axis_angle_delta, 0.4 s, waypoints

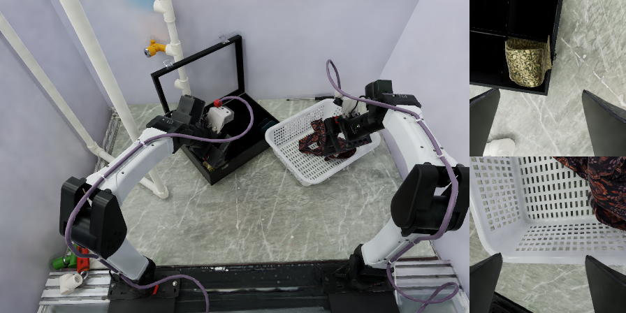R 350 -285 173, 35 37 -86, 39 -89 -23, 88. L 352 106 174, 44 -45 -78, -71 -70 0, 88. Camera -141 32 851, 57 0 -82, -2 -100 -2

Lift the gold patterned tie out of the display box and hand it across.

right position: -0.2 4.2 -0.8; rotation: -0.82 -0.13 0.57 5.3; gripper: 7.7
left position: 0.6 0.1 -0.7; rotation: 0.01 0.25 0.97 11.5
